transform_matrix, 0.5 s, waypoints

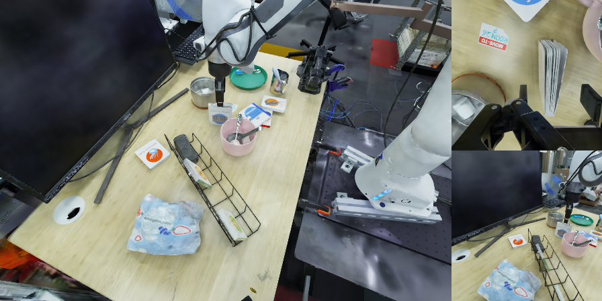R 580 -69 130, 0 0 -100, -38 93 0, 60. Camera 320 497 684, 23 -53 -82, -92 -39 0
matrix: -0.926 -0.377 0.003 0.580 -0.377 0.926 -0.002 -0.069 -0.002 -0.003 -1.000 0.130; gripper: 0.060

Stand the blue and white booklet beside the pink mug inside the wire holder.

matrix: -0.926 -0.377 -0.001 0.584 -0.377 0.926 -0.003 -0.067 0.001 -0.002 -1.000 0.092; gripper: 0.061
